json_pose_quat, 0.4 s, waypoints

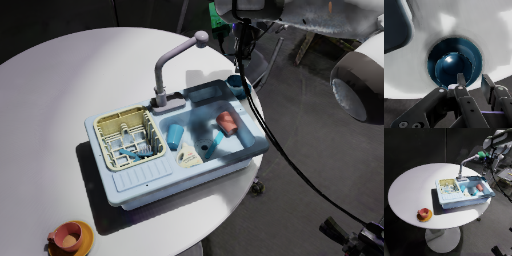R 712 -301 85, 7 4 -100, 67 -74 2, 23. Camera 262 414 772, 43 -49 -76, -75 -66 0
{"arm": {"position": [0.712, -0.301, 0.085], "rotation": [0.005, -0.932, -0.359, -0.037], "gripper": 0.023}}

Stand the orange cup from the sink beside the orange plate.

{"arm": {"position": [0.623, -0.261, 0.142], "rotation": [0.013, -0.816, -0.577, 0.019]}}
